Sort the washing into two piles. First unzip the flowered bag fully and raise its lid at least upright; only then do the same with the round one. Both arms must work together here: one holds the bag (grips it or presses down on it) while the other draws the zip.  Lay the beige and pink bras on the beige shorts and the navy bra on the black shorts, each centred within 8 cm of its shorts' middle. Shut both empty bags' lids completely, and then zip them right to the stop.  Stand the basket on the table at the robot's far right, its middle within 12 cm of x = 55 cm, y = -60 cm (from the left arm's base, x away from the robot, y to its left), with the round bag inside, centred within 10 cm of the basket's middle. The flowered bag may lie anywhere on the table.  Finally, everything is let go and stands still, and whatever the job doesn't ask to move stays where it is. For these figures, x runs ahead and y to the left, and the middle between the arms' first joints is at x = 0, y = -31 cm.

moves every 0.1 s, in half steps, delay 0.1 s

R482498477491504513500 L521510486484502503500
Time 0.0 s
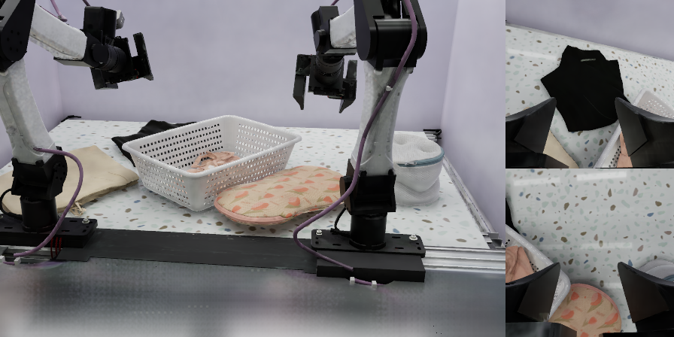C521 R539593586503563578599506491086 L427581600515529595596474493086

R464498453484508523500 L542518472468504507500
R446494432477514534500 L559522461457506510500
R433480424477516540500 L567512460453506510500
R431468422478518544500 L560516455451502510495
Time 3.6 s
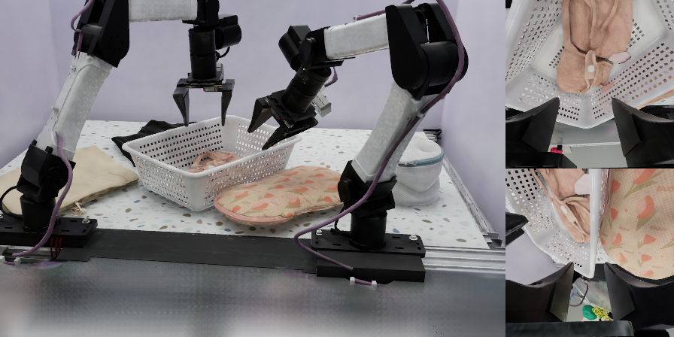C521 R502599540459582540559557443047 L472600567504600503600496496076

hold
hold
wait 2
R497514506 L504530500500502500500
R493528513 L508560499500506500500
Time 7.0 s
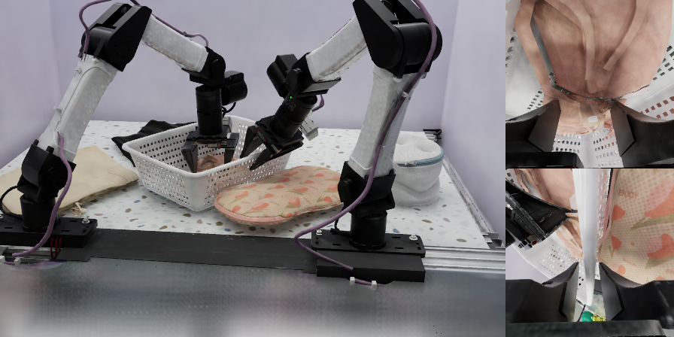C521 R497615547458582539559557443031 L475632565504600503599496489067

R500496504502500500494 L502498498500500498494
R498498502502500500494 L504498498500500498494
R498498502502500500494 L506498499500500498494
R500496502502500500494 L506496499500500498494
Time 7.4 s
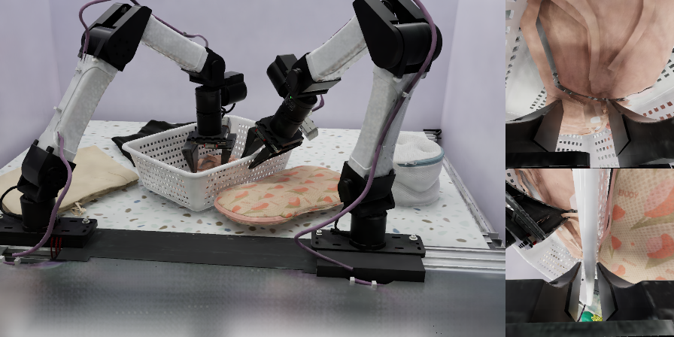C521 R497615547459582539559557443024 L474632565503600503599498489059

R500498504500500500494 L508496499500500496494
R500498504500502500494 L510496499500500496494
R500496504500502500494 L510496499500500496494
R500496504500500500494 L510496499500500496495
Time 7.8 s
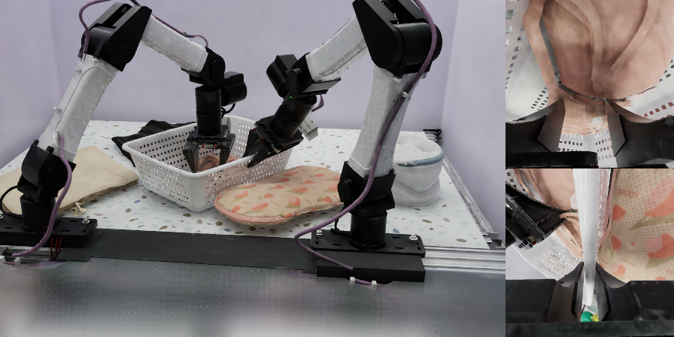C521 R497615547459582539559557443016 L474632565502600503599498489055

R500498502500500500494 L510496499500500496495
R500498502500500500495 L510496499498500496507
R502498500500500500495 L508496499
R502500500500500500495 L508496499
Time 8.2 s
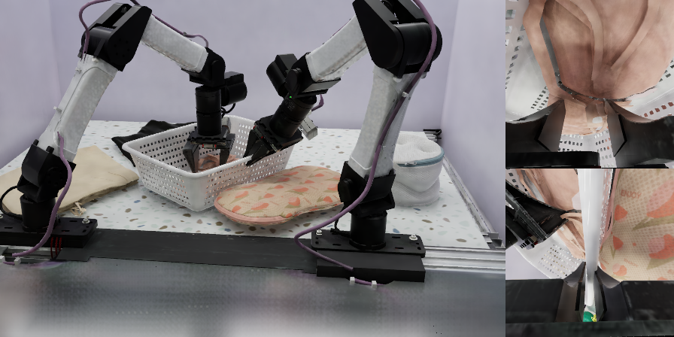C521 R497614547458582539559557443012 L474632565502600503599498489054

R502498500500500500495 L508496499
R500500500500500500507 L508496499
L508498499
L508498499
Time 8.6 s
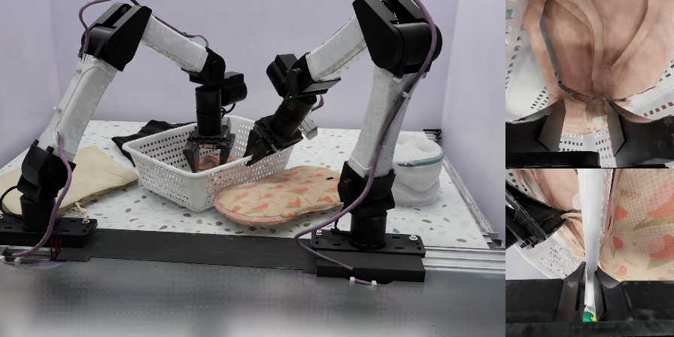C521 R497614547458582539559557443012 L474632565503600503599498489054

L508498499
L506498501
hold
hold
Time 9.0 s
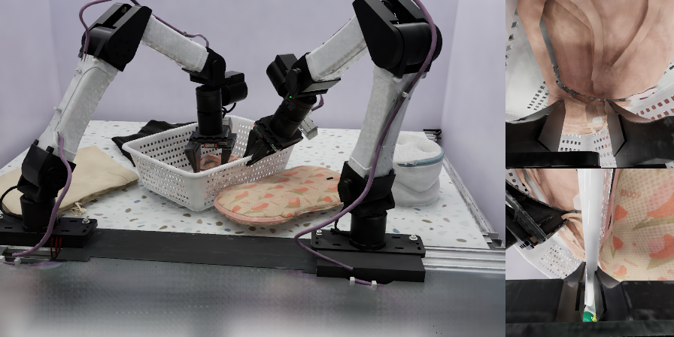C521 R497614547458582539559557443012 L475632564504600502599496489054

L496500504
L496500502
L496500502
L496500502
L496500502
L496500502
L496500502
L496500502
R500500500500500500490
hold
